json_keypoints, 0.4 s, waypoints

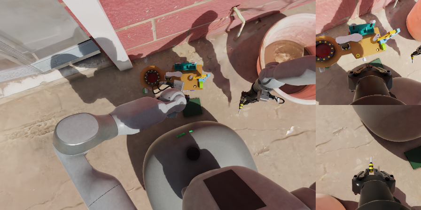R 225 -365 72, -30 14 -94, 49 87 -2, 17. L 367 -50 159, 8 -28 -96, -53 -83 20, 0. Camera 312 99 1142, 5 -2 -100, -32 -95 0
{"right": {"points": [261.9, -382.9, 184.8, 216.4, -381.4, 72.3, 234.3, -349.6, 71.4]}, "left": {"points": [358.3, -16.5, 273.7, 362.0, -58.5, 160.9, 372.6, -42.0, 156.9]}}

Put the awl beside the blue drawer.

{"right": {"points": [273.4, -363.2, 196.0, 233.6, -353.9, 82.7, 241.2, -335.4, 83.4]}, "left": {"points": [358.9, -12.1, 272.7, 362.3, -54.1, 159.9, 372.9, -37.6, 155.9]}}
